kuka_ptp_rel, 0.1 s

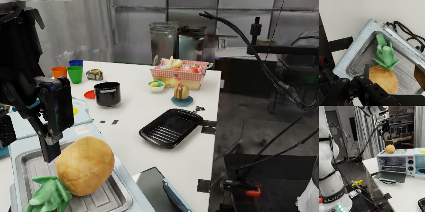R joints -27 6 50 -107 -6 111 135, 549 200 326, 0 0 -100, 94 -35 0, 71. Camera 374 464 520, 4 -89 -45, -100 -5 0

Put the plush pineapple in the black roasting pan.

PTP_REL {A1 0.07, A2 0.47, A3 -0.33, A4 -1.56, A5 -0.46, A6 1.87, A7 -0.50}
GRIP(71.0)
